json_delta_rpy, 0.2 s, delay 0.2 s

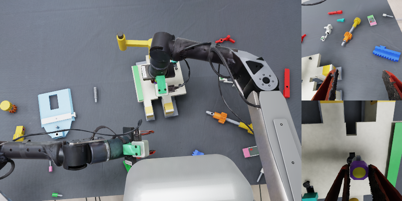R 487 -7 142, -7 6 -100, -4 100 6, 20. L 256 38 229, 11 -86 -50, -96 3 -27, 55. Camera 169 47 1035, 26 -3 -97, -10 -99 0

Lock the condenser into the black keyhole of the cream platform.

{"right": {"position": {"x": 0.8, "y": 0.2, "z": 0.7}, "rotation": {"roll": 0.0, "pitch": 0.0, "yaw": 0.4}, "grip": 0.00}, "left": {"grip": 0.56}}
